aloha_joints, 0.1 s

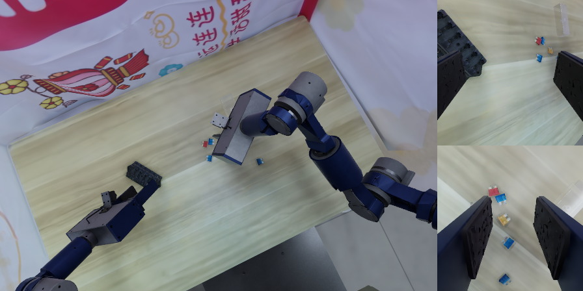R joints -51 112 75 -77 -2 102 -17, 505 -29 130, 26 20 -95, 64 -77 1, 33. L joints -106 -108 87 -122 -21 113 -8, 455 216 125, 35 -60 -72, -17 -79 59, 72. Camera 372 51 868, 14 -8 -99, -43 -90 1
[-1.842, -1.893, 1.522, -2.127, -0.364, 1.968, -0.141, 0.83, -0.887, 1.946, 1.311, -1.346, -0.037, 1.784, -0.290, 0.38]

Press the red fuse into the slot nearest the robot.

[-1.852, -1.892, 1.522, -2.123, -0.364, 1.970, -0.146, 0.81, -0.811, 1.944, 1.236, -1.141, 0.063, 1.664, -0.313, 0.37]
